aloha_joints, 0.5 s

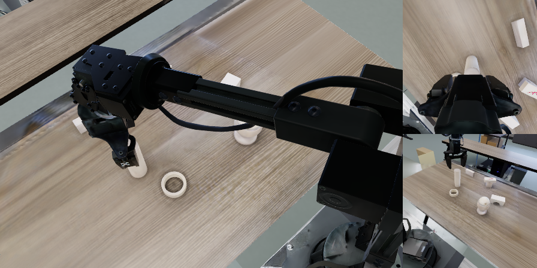R joints 21 16 1 1 74 -40, 326 133 122, -1 0 -100, 88 -48 -1, 56. Camera 95 192 554, 35 -30 -89, -66 -75 0
[0.370, 0.274, 0.016, 0.018, 1.296, -0.707, 1.00]

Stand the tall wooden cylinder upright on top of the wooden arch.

[0.371, 0.308, 0.011, 0.018, 1.271, -0.704, 1.00]
